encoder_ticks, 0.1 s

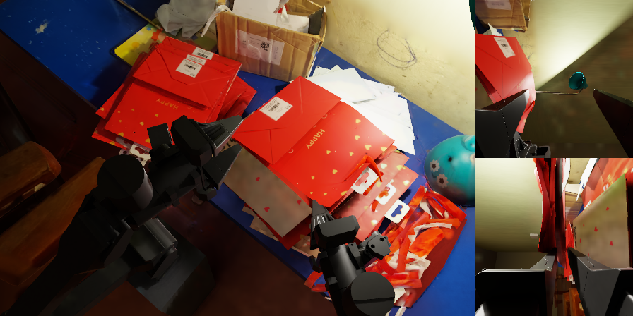R joints 44 62 16 39 -8 85, 232 31 189, 61 79 -11, -1 -14 -99, 11. L joints -8 10 32 -23 5 -90, 200 185 310, 97 -23 -1, 1 0 100, 86. Camera -23 1 875, 32 26 -91, 63 -78 0
2549,2755,2233,2497,1953,3010,11,1961,2163,2416,1787,2109,1021,86

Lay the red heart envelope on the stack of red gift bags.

2551,2759,2338,2421,1993,3038,0,1961,2163,2416,1787,2109,1021,86
